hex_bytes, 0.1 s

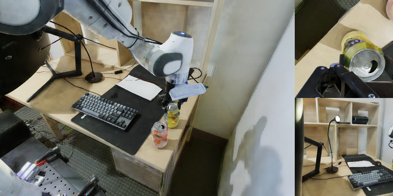R 109 525 550, 0 100 0, -95 0 -30, 67. Camera 629, -1 64 77, 100 1 0

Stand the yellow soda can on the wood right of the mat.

8018048097FA7FC7FF000
